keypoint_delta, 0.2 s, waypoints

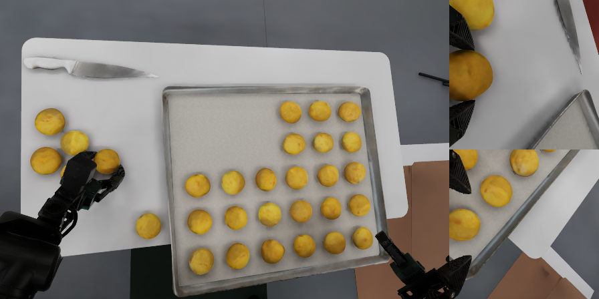R 659 733 -168, 35 87 36, 72 0 -69, 83. L -131 846 66, 30 76 57, 89 0 -46, 67. Camera 857, 22 97 12, 97 -23 0

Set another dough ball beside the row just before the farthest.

R500500500503500497496500503 L500500499496500502504500498
